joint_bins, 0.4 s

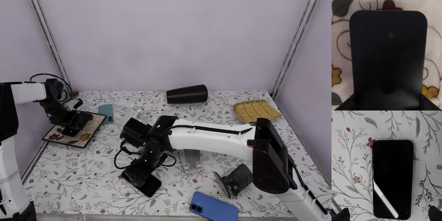R joints 68 135 120 -57 0 13, 201 95 76, 13 30 -95, 82 -56 -6, 94. L joints 8 119 89 -46 8 22, 444 438 49, 25 -12 -96, -27 -96 5, 72. Camera -172 1 668, 76 3 -65, 3 -100 -1

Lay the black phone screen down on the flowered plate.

128 129 129 128 129 127 254 128 131 126 132 126 126 82
